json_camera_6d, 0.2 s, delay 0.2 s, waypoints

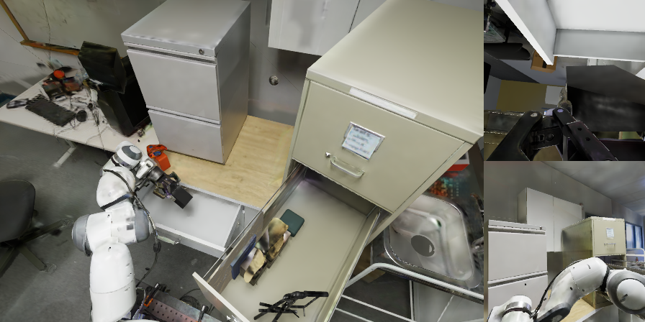R -302 160 1188, 74 67 10, 47 -61 64, 53. Camera 1110, 0 -63 -77
{"arm": {"position": [-0.302, 0.160, 1.188], "rotation": [-0.487, 0.428, 0.762, 0.467, -0.609, 0.641], "gripper": 0.053}}

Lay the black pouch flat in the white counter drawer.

{"arm": {"position": [-0.309, 0.190, 1.240], "rotation": [-0.396, 0.450, 0.800, 0.427, -0.681, 0.594], "gripper": 0.012}}
